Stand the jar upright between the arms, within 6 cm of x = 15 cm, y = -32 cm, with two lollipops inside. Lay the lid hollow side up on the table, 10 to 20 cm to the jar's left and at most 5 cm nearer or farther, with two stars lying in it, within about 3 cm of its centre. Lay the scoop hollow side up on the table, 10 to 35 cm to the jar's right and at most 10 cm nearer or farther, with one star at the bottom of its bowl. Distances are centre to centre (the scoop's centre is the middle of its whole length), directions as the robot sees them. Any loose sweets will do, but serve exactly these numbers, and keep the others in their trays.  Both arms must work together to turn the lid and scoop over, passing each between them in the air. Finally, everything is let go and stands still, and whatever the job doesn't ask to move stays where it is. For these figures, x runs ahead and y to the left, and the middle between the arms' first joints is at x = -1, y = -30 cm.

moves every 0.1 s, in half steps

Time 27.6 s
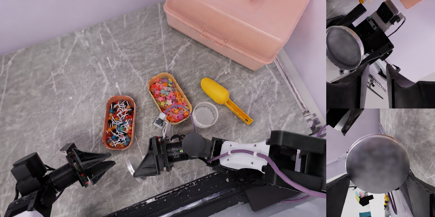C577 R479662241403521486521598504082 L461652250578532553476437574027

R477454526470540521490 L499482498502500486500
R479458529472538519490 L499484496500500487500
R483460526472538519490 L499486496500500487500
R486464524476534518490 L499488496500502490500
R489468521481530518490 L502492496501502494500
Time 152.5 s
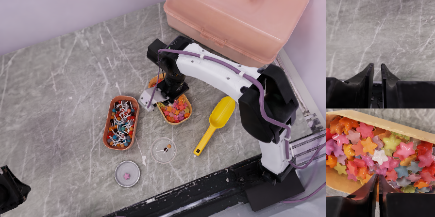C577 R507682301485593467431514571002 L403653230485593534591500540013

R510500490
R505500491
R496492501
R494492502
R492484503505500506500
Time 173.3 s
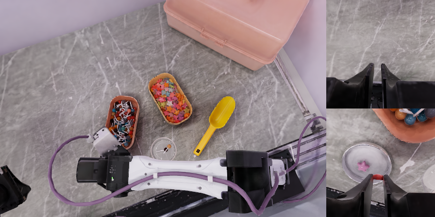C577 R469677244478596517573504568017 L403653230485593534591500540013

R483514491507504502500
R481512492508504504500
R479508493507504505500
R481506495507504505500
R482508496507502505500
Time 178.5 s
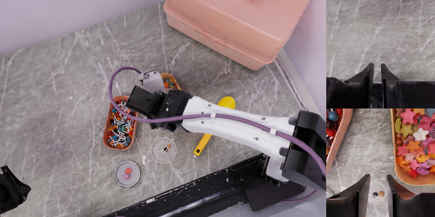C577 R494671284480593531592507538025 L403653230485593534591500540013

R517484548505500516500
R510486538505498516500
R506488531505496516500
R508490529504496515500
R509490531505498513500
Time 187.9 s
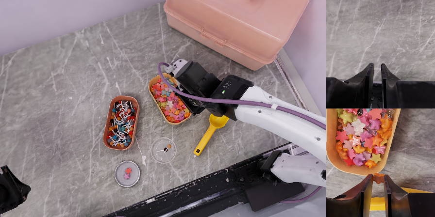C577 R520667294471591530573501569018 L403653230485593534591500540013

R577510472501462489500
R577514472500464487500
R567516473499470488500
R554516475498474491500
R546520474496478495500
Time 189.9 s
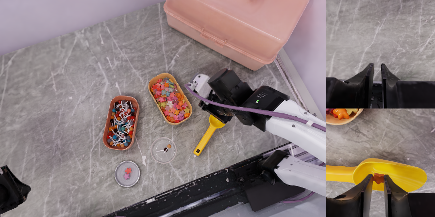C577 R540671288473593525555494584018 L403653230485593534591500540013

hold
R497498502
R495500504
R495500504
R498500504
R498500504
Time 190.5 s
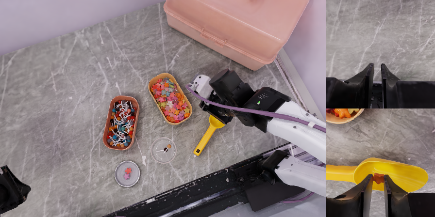C577 R540671288472593525554494584018 L403653230485593534591500540013

hold
hold
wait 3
R503508498496500495500
R505516496492502493500
R508530494487502487500
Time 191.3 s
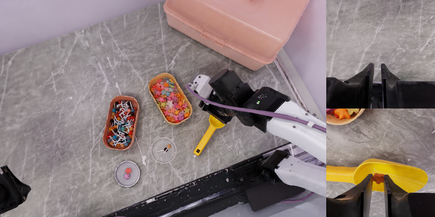C577 R540672288473593524554494584018 L403653230485593534591500540013

R511542491483502485500
R509536493486502485500
R509530493487502487500
R509524493489502489500
R508526491489502489500
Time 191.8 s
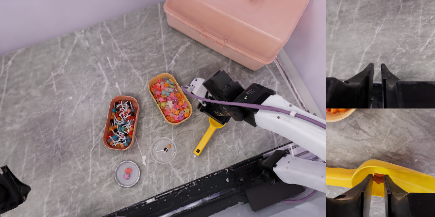C577 R541678287480596516554497584018 L403653230485593534591500540013

R507524492490502490500
R508518494491502492500
R506518495491502492500
R508518494491502492500
R508522494490502490500
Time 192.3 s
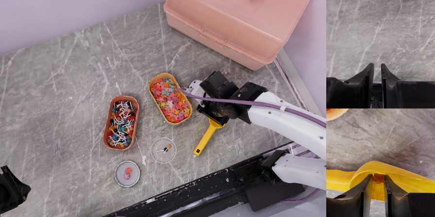C577 R542682286484598512554499584018 L403653230485593534591500540013

R506514495494502492500
R503508498495502494500
hold
hold
hold
R502502499498502497514
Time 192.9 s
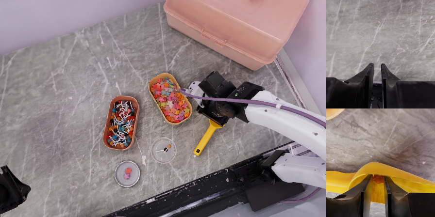C577 R543683285485598510554499584018 L403653230485593534591500540013

R502502499498502497508
R500498500499502498505
hold
R500496500
hold
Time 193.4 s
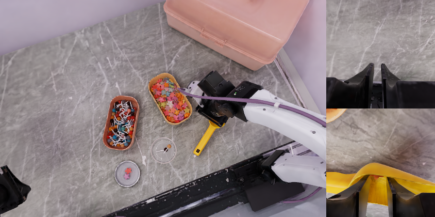C577 R543683285486599510555500584025 L403653230485593534591500540013

hold
R500492500503500500500
R498484504507500505500
R493462511514500512500
R490442516522500518500
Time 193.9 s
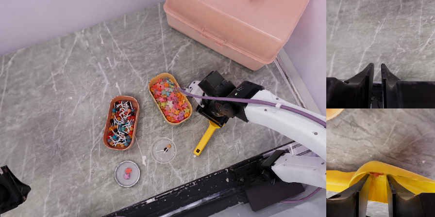C577 R543682285485598511555499584025 L403653230485593534591500540013

R492416522528504526500
R499404528529508528500
R523400533523518526500
R542398538516526523500
R557408537506530518500
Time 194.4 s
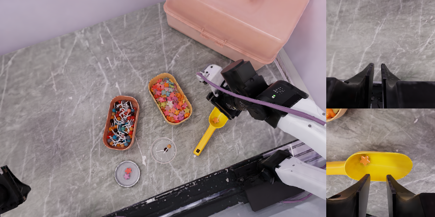C577 R546664293473591530565494576025 L403653230485593534591500540013

R561418529501528514500
R547442514496518511500
R534458504496510508500
R513478495498500507500
R502486493499496506500
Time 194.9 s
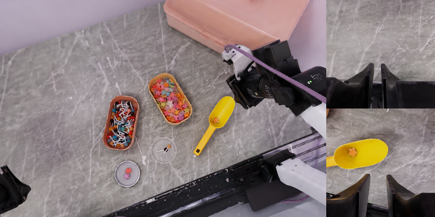C577 R555655297474591532576498565025 L403653230485593534591500540013

R496490495502494506500
R494488499504494505500
R494488502505494506500
R495488504505494506500
R495488504507496505500
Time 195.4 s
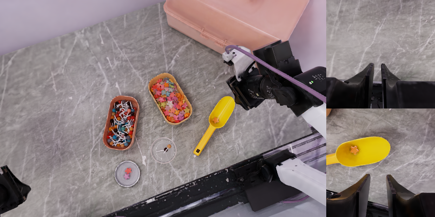C577 R554654296473591531575500566025 L403653230485593534591500540013

R497492505505496503500
R495494504
R497498505
R497500505
R498500504
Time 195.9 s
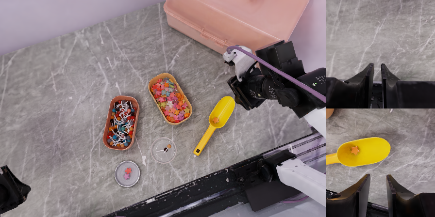C577 R554653296471590532574500567025 L403653230485593534591500540013

R498502504
R498500504
R498500504
hold
hold
hold
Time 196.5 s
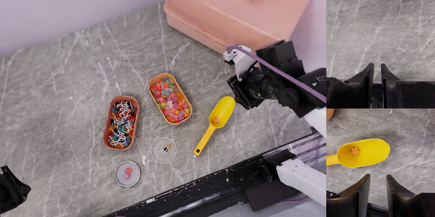C577 R554653296471590533574499567025 L403653230485593534591500540013

hold
hold
hold
hold
hold
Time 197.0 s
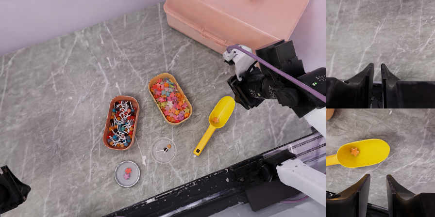C577 R554653296471590533574499567025 L403653230485593534591500540013

hold
hold
hold
hold
hold
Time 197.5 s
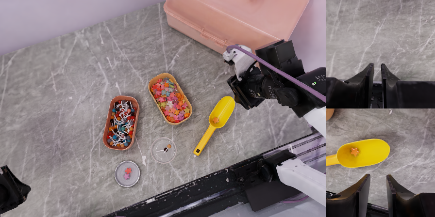C577 R554653296471590533574500567025 L403653230485593534591500540013

done
